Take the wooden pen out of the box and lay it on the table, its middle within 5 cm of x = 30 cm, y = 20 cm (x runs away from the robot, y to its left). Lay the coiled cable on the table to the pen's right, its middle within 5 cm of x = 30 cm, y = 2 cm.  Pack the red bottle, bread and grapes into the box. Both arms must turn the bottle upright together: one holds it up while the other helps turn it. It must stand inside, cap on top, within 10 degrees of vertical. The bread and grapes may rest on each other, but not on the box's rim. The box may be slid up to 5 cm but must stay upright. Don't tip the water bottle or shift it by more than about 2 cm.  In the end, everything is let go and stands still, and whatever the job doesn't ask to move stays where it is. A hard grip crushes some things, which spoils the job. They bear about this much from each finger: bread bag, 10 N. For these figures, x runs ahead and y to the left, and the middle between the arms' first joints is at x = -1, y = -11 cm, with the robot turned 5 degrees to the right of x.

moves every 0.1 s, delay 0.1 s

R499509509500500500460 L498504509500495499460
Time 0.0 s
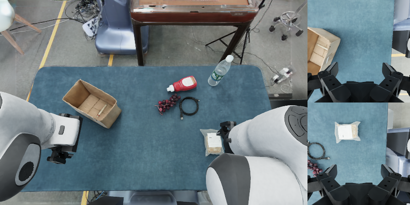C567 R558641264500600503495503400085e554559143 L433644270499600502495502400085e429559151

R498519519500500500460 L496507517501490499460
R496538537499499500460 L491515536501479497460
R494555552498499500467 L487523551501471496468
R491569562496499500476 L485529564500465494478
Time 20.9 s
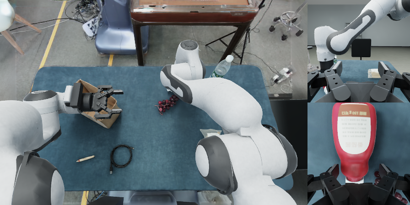C567 R538712359501600497535497406078e554599254 L472650310600500503503500400070e440565233

R498513513503501500500
R498509513503501500500
R498507513503501501500
R498507513503500501500
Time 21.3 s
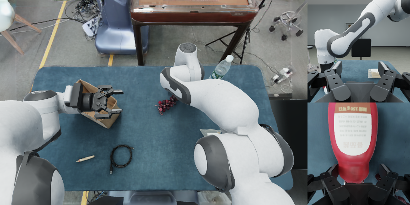C567 R537715359501600497534497406078e554600254 L472650310600500503503500400070e440565233

R498507513503500501500
R498507512503500501500
R499507511503500501460
R499506507502500500460
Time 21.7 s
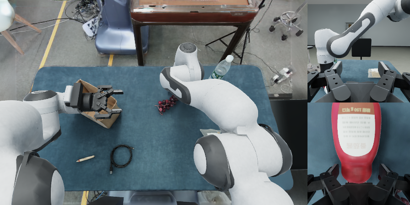C567 R537715361501600499534499406076e554601255 L472650310600501503503500400070e440565233

R499504504501500500460
R499501502500500500460
R500498501500500500460
R500498500500500500460
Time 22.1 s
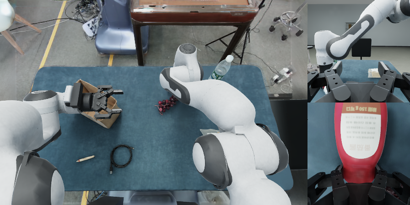C567 R537717362501600500534500406050e554603256 L472650310600501503503500400070e440565233

R500499499500500500460
R500499499500500500460
R500499499500500500460
hold
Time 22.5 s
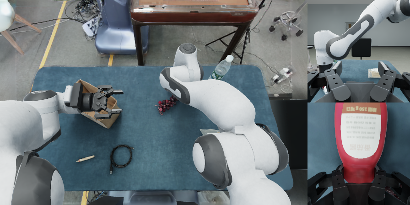C567 R537717362501600500534500406049e553603255 L472650310600501503503500400070e440565233

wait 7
R500486499
R500473499
R500446498
R499421497
R491405485498502500490
R482398474498504501490
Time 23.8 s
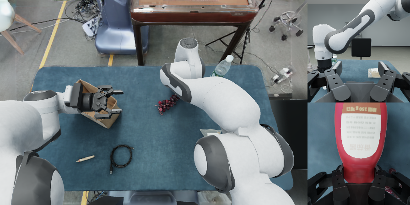C567 R537706364501600502534501406049e553598253 L472650310600501503503500400070e440565233

R468410454498507501490
R457426438498509502490
R449442424497510501490
R447451417496511501490
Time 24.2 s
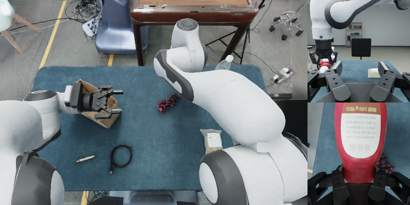C567 R528681358501600503528502404049e551582243 L472650310600501503503500400070e440565233

R448455415497511501490
R451454416497512501490
R454453417498512501490
R455452419498512501490
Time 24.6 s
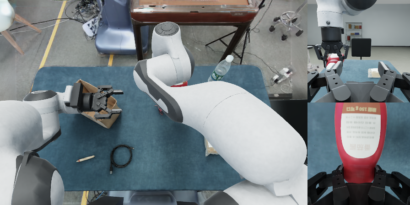C567 R510669338501600501517501402049e546569229 L472650310600501503503500400070e440565233

R460456425499511501490
R465461432499510501490
R476470446498508501490
R486478458498506501490
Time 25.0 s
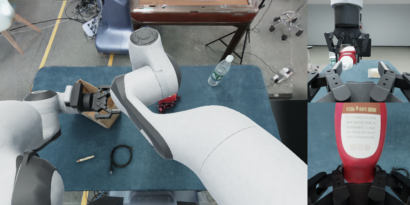C567 R496657320501600502507502400049e544560215 L472650310600501503503500400070e440565233

R495487473498504501490
R501492482498503501490
R502495487498502501490
R502496489498501501490
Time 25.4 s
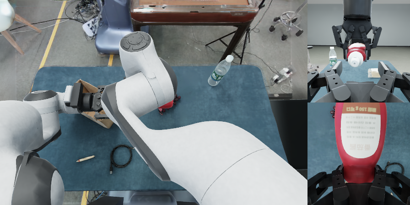C567 R493654314502600502504502400048e544557209 L472650310600501503503500400070e440565233

R501495490
R501494490
R502494491
R502495493
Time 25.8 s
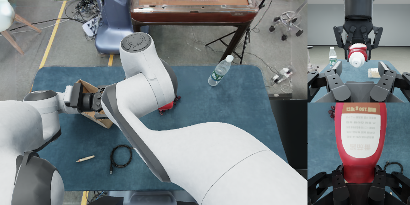C567 R493654313501600501503501400048e545557209 L472650310600501503503500400070e440565233

R502497495
R501499498
hold
R500502501
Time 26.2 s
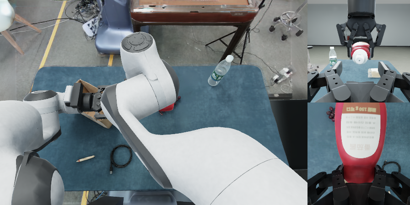C567 R493652311501600500502500400048e545556207 L472650310600501503503500400070e440565233

R499502502
R499501502
R498501502
R498501502
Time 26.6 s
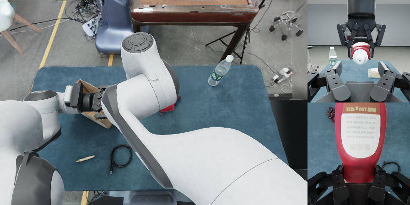C567 R494652311501600500502500400048e545556207 L472650310600501503503500400070e440565233

R498501502
R499501502
R499501502
R499501502
R499501502
R499501502
R499500502
R499499502
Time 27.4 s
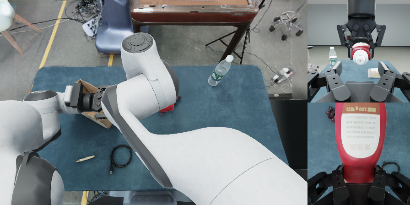C567 R494653311501600500503500400048e545556207 L472650310600501503503500400070e440565233

R499499503
R499499502
hold
hold
hold
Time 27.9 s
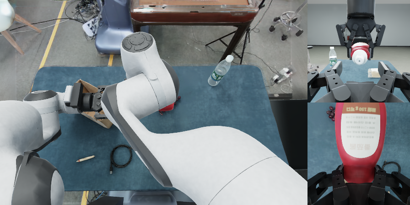C567 R493653311501600500503500400048e545556207 L472650310600501503503500400070e441565233

hold
L511500501
L523501501
L532501502
L537500503
L531499503
L524499503499498498500
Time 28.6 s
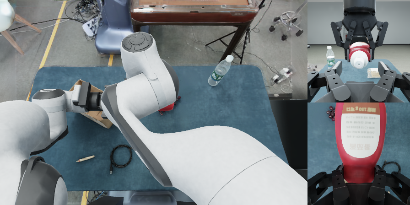C567 R493653311501600500503500400048e545556207 L480651310600503500500501400070e442564232

L513498502499497498500
L505498503499497497500
L502497503499497497500
L501497503499497497500
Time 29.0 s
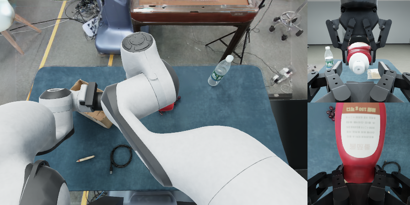C567 R493653311501600500503500400048e545556207 L484651310600503500500501400070e444564231

L501497503499497497500
L501497503499497497500
L501498502499497498460
L500499501499498498460
L499499501499499499460
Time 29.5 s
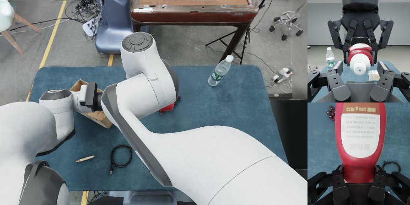C567 R493653311501600500503500400048e545556207 L485651311600501502502501400062e443564231

L499499501499499500460
L499499501500500500460
L500500500500500500462
L500500500500500500464
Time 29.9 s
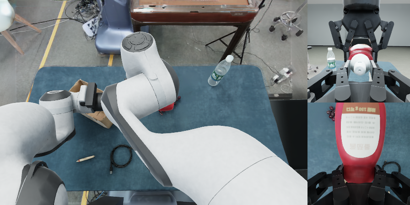C567 R493653311501600500503500400048e545556207 L485651311600500503503500400037e443564231

L500500500500500500464
L500500500500500500464
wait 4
R499500500499500504490 L499499500500500505490
R497500500499500509490 L498497500500500509490
R494500499499500518490 L496495499500501518490
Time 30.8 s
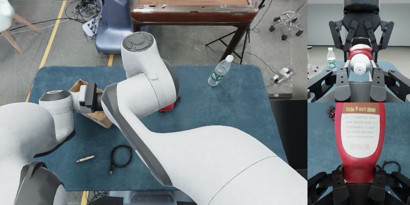C567 R493653312499600500503500400048e545556208 L484650311600502503503500400037e442563229

R491500498499501524490 L495492498500501525490
R489498496500501529490 L494489496500501530490
R489495494500501530490 L495486495500502531490
R488494493501501530490 L495485493501502531490
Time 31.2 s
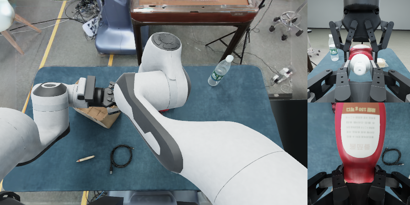C567 R490654313474596498503499400048e547556208 L482649313596527504504499400037e437557219

R487494492501501530490 L495486492501502531490
R486495492500501530490 L494487492500502531490
R486495492500501530490 L494488493500502531490
R485495493500501530490 L494488493500502531490
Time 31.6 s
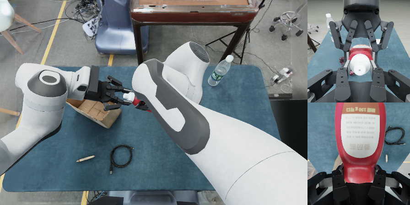C567 R485652313443582498503500400048e549556207 L479645312582557503504500400037e429553205

R485494494499501531490 L494488495499501532490
R484494496499500531490 L494489496499501532490
R483493498499500532490 L493489499499501533490
R482493500499500532490 L492490500499501533490
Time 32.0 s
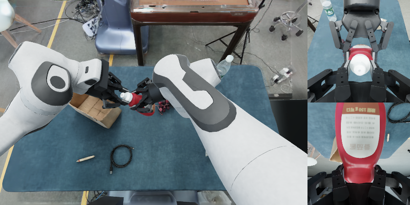C567 R480649311420560498503501400049e551556209 L476641310560580502503500400037e424552198

R480493500498500532490 L491490501499501533490
R479492501498500532490 L490490502499501533490
R478491500498500533490 L489490501498501533490
R480491500498500529490 L489491501497501530490
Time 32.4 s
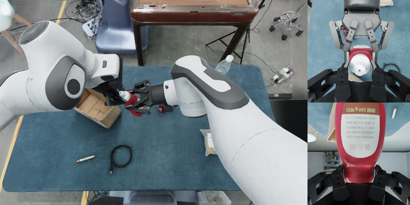C567 R475647311405531498502501400049e552559215 L474638310531595503503502400037e425551195

R482492500498500526490 L490492502496501527490
R486494501497500520490 L493494503496501521490
R489495502497500516490 L494495503497500517490
R492497503498500510490 L496497504497500512490
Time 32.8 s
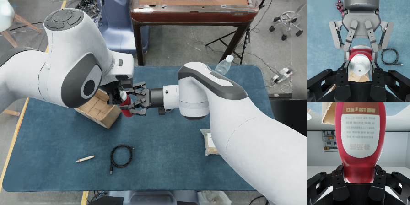C567 R470644310400508498502501400049e554562221 L472635310508600502503502400037e428551196

R494498503498499507490 L496497504498500509490
R495498503498499504490 L497498504498500506490
R495499503498500504490 L497498503498500505490
R496499502498500503490 L497498503497500505490
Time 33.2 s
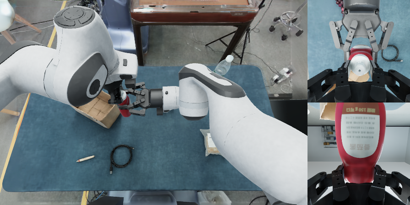C567 R470644310400503498502501400049e554564223 L471635310504600502503502400037e429551197

R496500502498500503490 L497499503497501505490
R497500502 L498499503498501504490
R499501502 L500500503499501503490
hold
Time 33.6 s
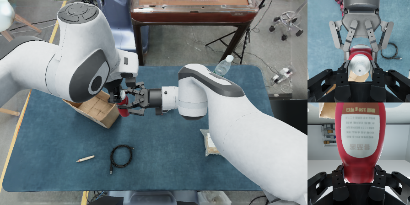C567 R469643311400501498502500400049e554564224 L471635310501600501503501400037e430551198

hold
hold
hold
L499499498
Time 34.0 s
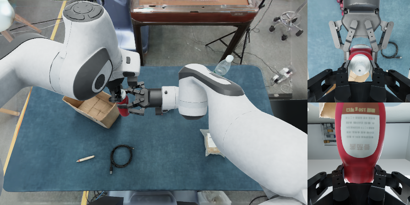C567 R469643311400500498502500400049e554565225 L471635311499600500502500400037e431552200

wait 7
R500500499500500499536
R500501498500500499536
R500501499500500499536
R501502499500500499530
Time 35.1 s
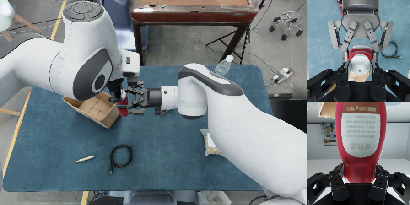C567 R468643311400500498502500400059e554565225 L471635310499600500502500400037e431551199

R502502499500500499521
R502502500500500499513 L499501501
R502502499500500499505 L499501502
R502502499 L499501502
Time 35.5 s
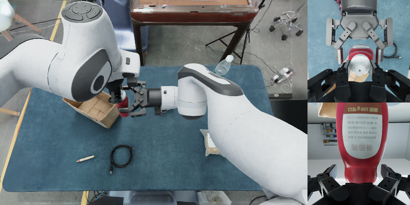C567 R468643311400500498502500400085e554565225 L471634310499600500502500400037e430551199

R502502499 L499501503
R502501499 L499501503
R502501499 L499501503
R501501499 L499501503
L500501502
L500501502
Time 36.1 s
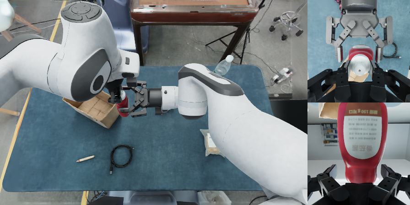C567 R469644311400501498502500400085e554565225 L470635310499600500502500400037e430551199

R512500499 L501501502
R525500499 L501501502
R551499500 L497501504
R571497499501499501500 L492501505500502500490
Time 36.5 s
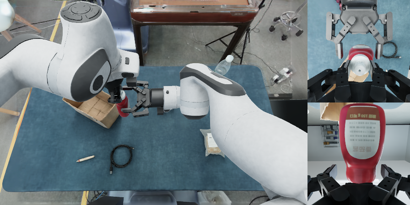C567 R472645311400502497503500400085e555564225 L470635310499600500502500400037e430551199

R585503494506494497500 L484501509500504501490
R589510489511489492500 L477500512500506501490
R578517483517484487500 L467500515501508501490
R564521481522479484500 L461499519501510502490
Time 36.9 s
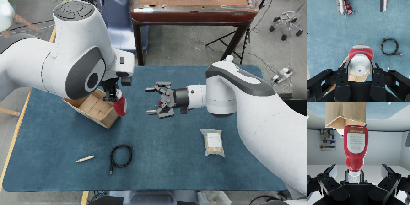C567 R497648309401511491509505401085e561564223 L466635311500600500498500400036e430551199

R553524479524476482500 L457498521501511502490
R547525479525474482500 L456498522501511502490
R548526479525474482500 L456497524501511502490
R550528480526474481500 L456497525501512503490
